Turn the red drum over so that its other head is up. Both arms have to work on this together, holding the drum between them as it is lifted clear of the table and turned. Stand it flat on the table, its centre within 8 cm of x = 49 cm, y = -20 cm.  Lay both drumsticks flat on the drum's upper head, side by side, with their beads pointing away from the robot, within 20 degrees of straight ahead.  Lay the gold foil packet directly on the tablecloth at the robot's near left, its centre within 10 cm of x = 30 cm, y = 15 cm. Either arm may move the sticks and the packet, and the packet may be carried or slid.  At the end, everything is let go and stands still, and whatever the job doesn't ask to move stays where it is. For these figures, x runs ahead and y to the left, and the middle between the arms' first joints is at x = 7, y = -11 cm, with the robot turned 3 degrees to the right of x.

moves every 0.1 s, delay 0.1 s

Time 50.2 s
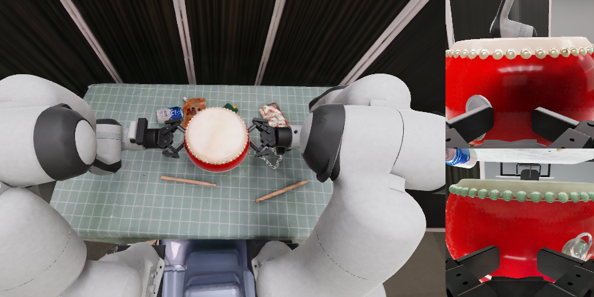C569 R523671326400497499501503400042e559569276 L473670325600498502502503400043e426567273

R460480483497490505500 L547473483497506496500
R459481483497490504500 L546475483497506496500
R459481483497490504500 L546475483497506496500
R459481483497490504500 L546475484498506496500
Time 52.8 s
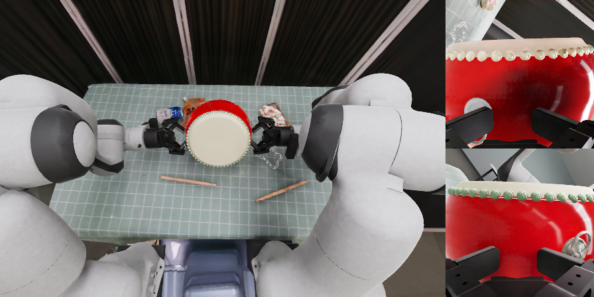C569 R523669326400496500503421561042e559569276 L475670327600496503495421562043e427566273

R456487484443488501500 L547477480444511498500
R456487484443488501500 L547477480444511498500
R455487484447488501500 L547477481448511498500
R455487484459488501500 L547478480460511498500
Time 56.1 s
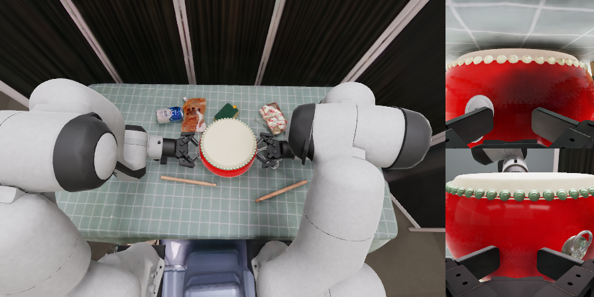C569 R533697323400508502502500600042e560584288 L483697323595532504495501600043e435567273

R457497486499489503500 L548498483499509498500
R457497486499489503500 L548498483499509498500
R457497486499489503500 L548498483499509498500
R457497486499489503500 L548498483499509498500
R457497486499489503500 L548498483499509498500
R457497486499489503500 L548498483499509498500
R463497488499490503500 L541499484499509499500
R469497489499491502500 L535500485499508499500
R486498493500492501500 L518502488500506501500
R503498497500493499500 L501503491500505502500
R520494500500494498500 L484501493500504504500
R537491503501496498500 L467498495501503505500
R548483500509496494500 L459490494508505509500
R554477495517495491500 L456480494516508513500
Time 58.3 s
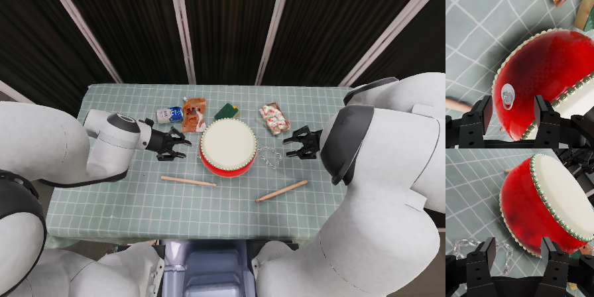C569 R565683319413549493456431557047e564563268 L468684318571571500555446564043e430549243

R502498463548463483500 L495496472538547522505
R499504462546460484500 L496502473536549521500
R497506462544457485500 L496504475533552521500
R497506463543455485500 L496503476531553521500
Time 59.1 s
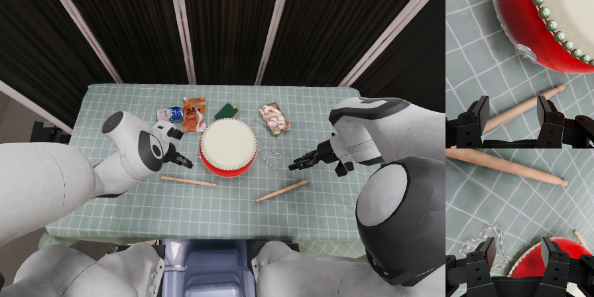C569 R571687301442581489444451433047e562549240 L467689304532595497576472441048e430546229

R496503468533447487505 L498499480519559517500
R496504469531446487505 L499499481517559516500
R496505469528445488505 L499501482514558515505
R495505471526444489500 L499502483511557515505
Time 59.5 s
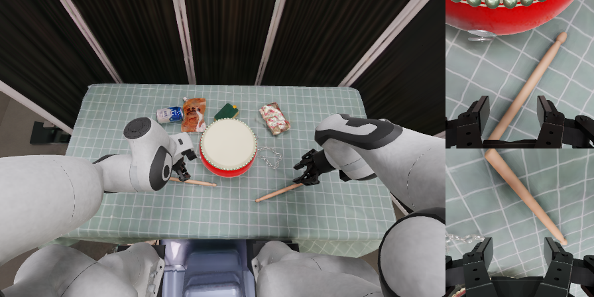C569 R573690293459590487487480403052e562546230 L467692298513599496530492405049e431546227

R491513475521452491500 L498513487508546512505
R488522479518461492500 L498523492506535509500
R484532484512475495500 L497535497505521505500
R482541487507485496500 L498545501504512502500
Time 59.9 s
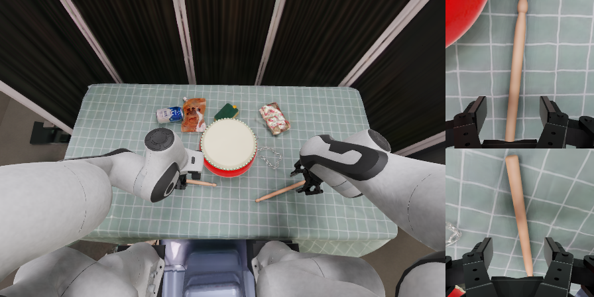C569 R572695287470595488525496403053e562546225 L467696294501600498493498400053e433546229

R485540490504492497500 L499543503502506501500
R492539492501495496500 L500538504502504500500
R499532493499497496500 L502525506502502500500
R503524495499498496500 L504515509503501499500
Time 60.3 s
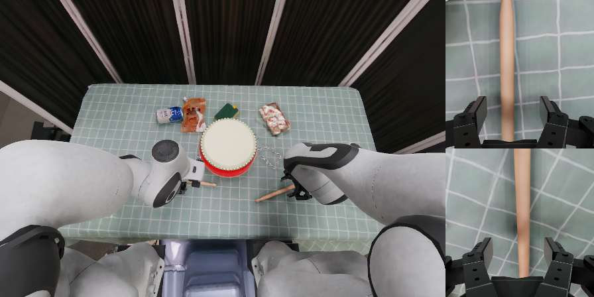C569 R566705284471595491533501406053e559547234 L465708291499600498486498401053e438549241

R504514500499498496500 L504505511503501499500
R504507503500498497500 L504500511503500499500
R502503504 L503498510503500499500
R501502503 L503497509503501499500
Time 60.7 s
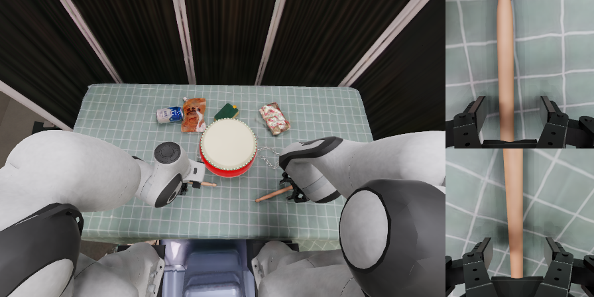C569 R567709283473596489534499406053e556549242 L466711292499600497485497401053e440551245

R501502502 L503498509503501499500
R500502501 L503498508503501499500
R501502501 L503498507
L502499505
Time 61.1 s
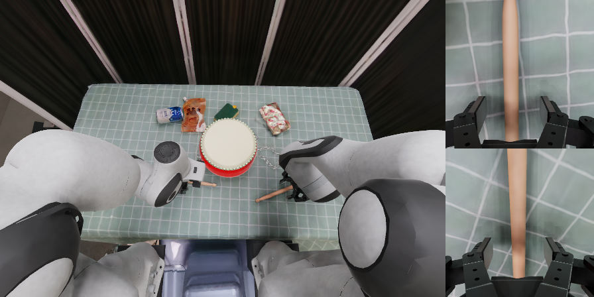C569 R567709284473596490534500406053e556549242 L466710293500600499485499401053e440551245

R501502499 L501500502
hold
hold
hold
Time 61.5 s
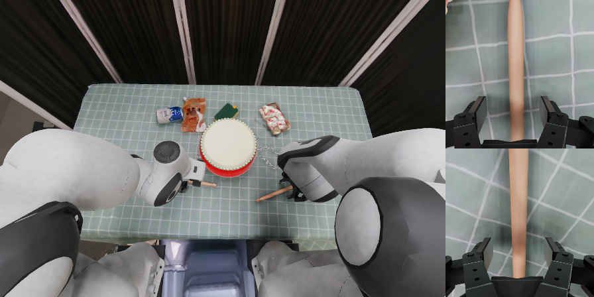C569 R567710284474596490535499406053e556549243 L466710294500600500484500401053e440551245

hold
hold
hold
hold
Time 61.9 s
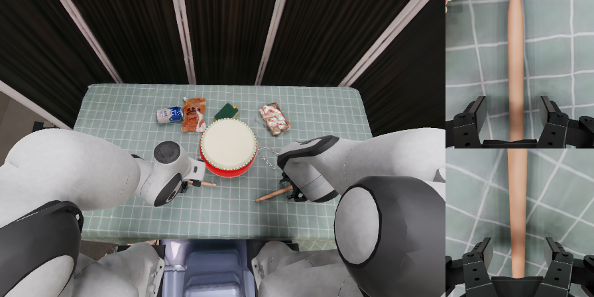C569 R567710284474596489535499406053e556549243 L466710294500600500485500401053e440551246

hold
R500499500500501500460 L501500500500500500460
R500499500500501500460 L501500500500500500460
R499499500500501500460 L500500499500500500460
R499499500500501500463 L500500499500500500464
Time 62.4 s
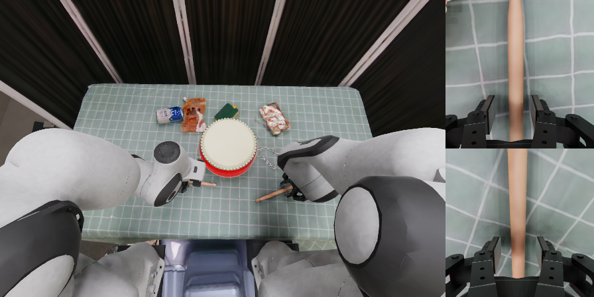C569 R567710284474596489535499406030e556549243 L466710294500600500485500401028e440551246

R499499500500501500477 L500500499500500500479
R499499500500501500486 L500500498500500500486
R498493501500502500486 L500494498500499500486
R497487502500503500486 L500487498500499500486
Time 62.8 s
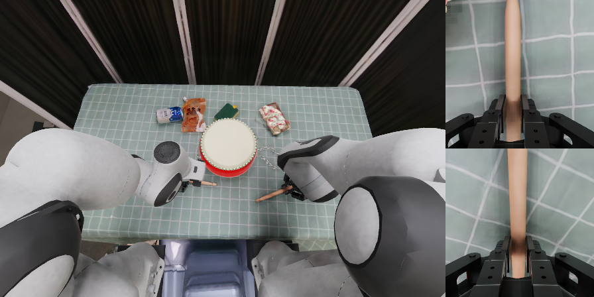C569 R567710284474596489535499406014e556549242 L466710294500600500485500401014e440551245

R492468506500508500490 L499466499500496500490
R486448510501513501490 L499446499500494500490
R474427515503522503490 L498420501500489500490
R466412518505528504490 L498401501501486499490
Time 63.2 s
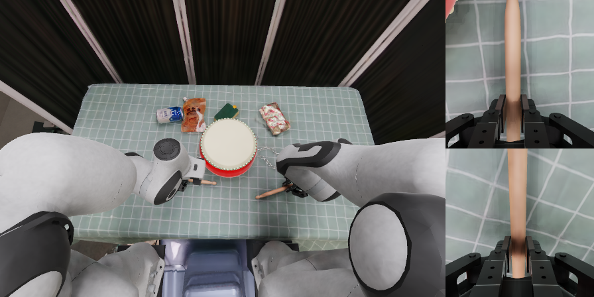C569 R566702287477597487525493403014e558547230 L466703295499600498490498401014e436549236

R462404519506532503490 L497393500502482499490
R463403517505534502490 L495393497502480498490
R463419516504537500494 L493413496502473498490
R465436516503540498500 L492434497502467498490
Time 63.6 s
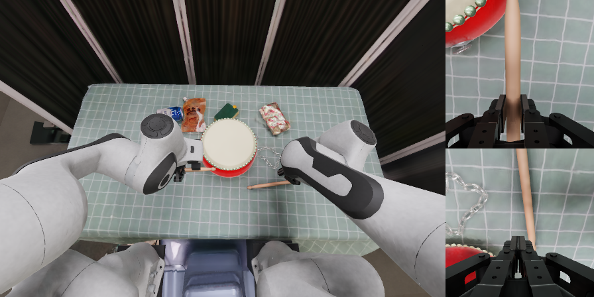C569 R555679295472596499495497400001e561547205 L466678298498600499506500400014e427545214

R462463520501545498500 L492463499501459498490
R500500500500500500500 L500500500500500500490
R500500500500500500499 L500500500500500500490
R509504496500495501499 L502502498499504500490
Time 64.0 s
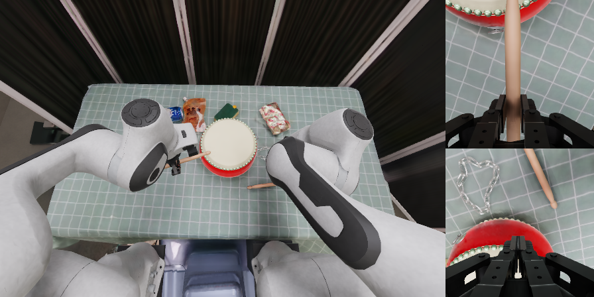C569 R544666301475596509465500406001e558550191 L463667300498600503531503405014e424547202

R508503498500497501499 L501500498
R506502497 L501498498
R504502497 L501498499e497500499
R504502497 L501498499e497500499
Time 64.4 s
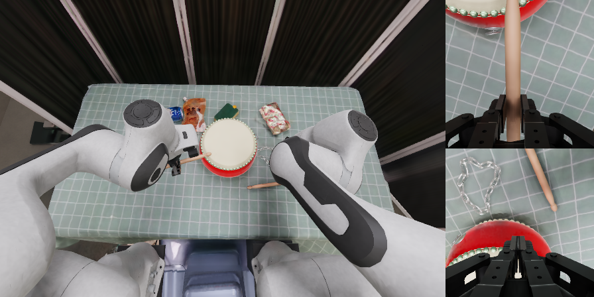C569 R546666301474596509467500405001e559550191 L464667300498600502530503405014e425546203

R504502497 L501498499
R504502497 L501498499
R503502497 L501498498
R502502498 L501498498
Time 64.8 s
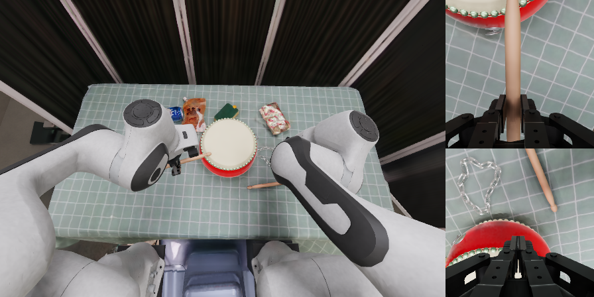C569 R546666301473596509468500405001e559550191 L464667300498600502530503405014e424546203

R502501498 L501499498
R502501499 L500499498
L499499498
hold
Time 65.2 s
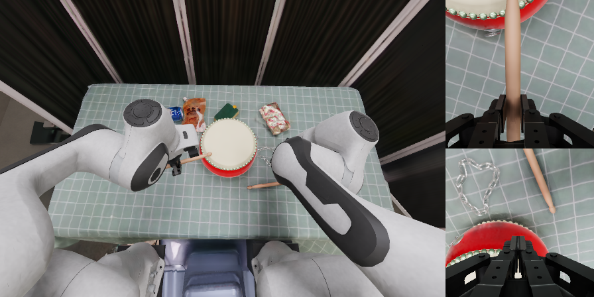C569 R546667300473596509469500405001e559550191 L464667299498600502529502404014e424546203

hold
hold
hold
R505508498499497500540
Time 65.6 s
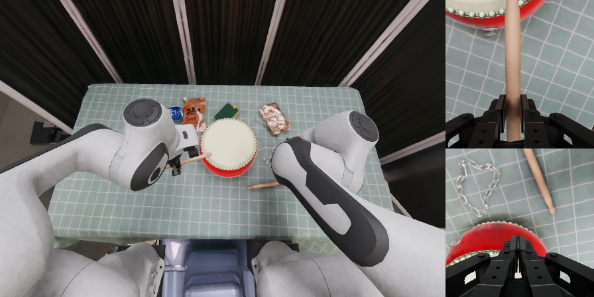C569 R547667300473596508469500405001e559550191 L464667299498600501529502404014e424546203

R510515496499493499540
R521536489499485499540
R530554484499478500540
R537569481500473500528
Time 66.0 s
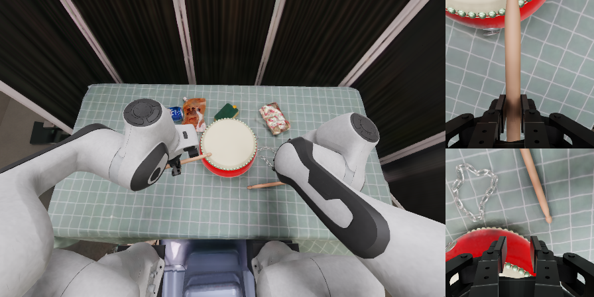C569 R550672298473596505478499402031e560549196 L464667299498600501529502404014e424546203

R540578480500470500517
R531578483499474499505
R521574488499479499500
R509562496499487497500
